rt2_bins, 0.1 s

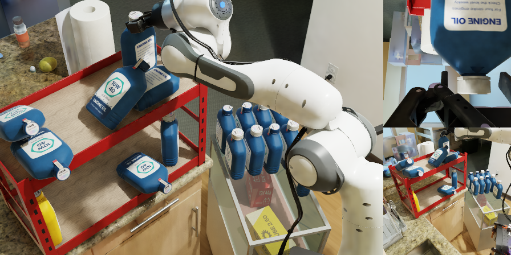R 745 -433 536, 80 -33 -51, 38 93 0, 67. Camera 198 617 1315, 24 -65 -72, -94 -35 0

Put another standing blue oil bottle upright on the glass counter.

0 128 128 128 129 128 128 63
